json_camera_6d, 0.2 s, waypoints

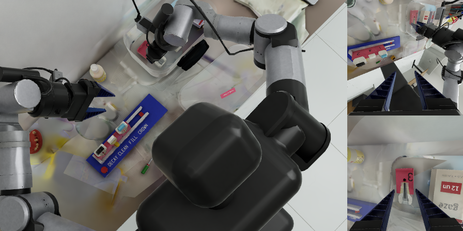R -63 -208 1474, -35 16 92, 61 -71 35, 59. L -184 -37 1193, 62 -2 79, 51 -75 -43, 54. Camera 1439, 0 -19 -98
{"right": {"position": [-0.063, -0.208, 1.474], "rotation": [-0.706, -0.691, -0.154, 0.613, -0.706, 0.355], "gripper": 0.059}, "left": {"position": [-0.184, -0.037, 1.193], "rotation": [-0.595, -0.666, 0.450, 0.513, -0.746, -0.425], "gripper": 0.054}}

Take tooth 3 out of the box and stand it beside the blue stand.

{"right": {"position": [-0.064, -0.208, 1.478], "rotation": [-0.708, -0.689, -0.155, 0.612, -0.708, 0.353], "gripper": 0.060}, "left": {"position": [-0.184, -0.036, 1.193], "rotation": [-0.596, -0.666, 0.449, 0.513, -0.746, -0.425], "gripper": 0.053}}
